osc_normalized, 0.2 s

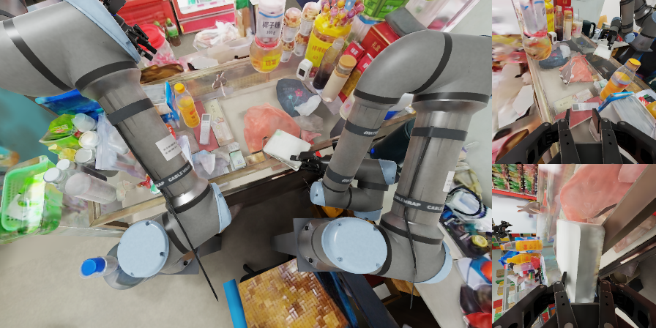R 307 -194 12, 34 80 -50, -20 -45 -87, 48. L 689 359 190, -20 -71 -67, -98 13 15, 42. Camera 8 11 737, 37 -1 -93, -2 -100 1

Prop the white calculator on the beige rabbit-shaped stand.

[0.005, -0.001, 0.030, 0.000, 0.000, 0.000, 0.84, 0.000, 0.000, 0.000, 0.000, 0.000, 0.000, 0.05]
